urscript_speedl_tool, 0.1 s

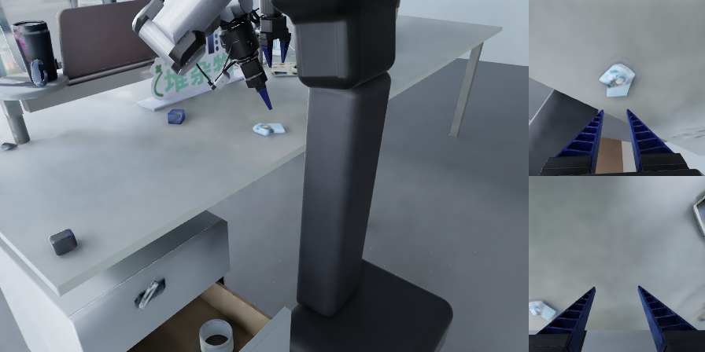R 41 382 1398, 0 100 1, 61 -1 79, 71. L 11 412 1081, 34 94 4, -12 -1 99, 40. Camera 754, 0 51 86, 100 0 0

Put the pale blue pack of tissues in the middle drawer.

speedl(in_tool([0.000, 0.000, 0.000, 0.00, 0.00, 0.00]), a=5) # right
rq_move(79) # right
speedl(in_tool([0.026, 0.013, 0.132, 0.08, 0.01, 0.18]), a=5) # left
rq_move(53) # left
